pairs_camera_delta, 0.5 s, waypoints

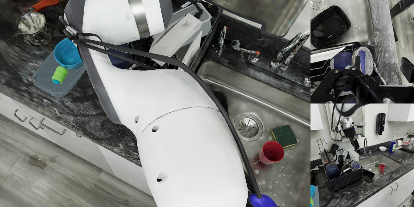R 4 -62 785, 18 61 77, -64 67 -38, 62. Camera 1000, 0 -40 -92

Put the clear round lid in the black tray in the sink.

position x=-20 y=-26 z=+72 rotation rx=-3.6 ry=-18.4 rz=-3.5 grip=+1
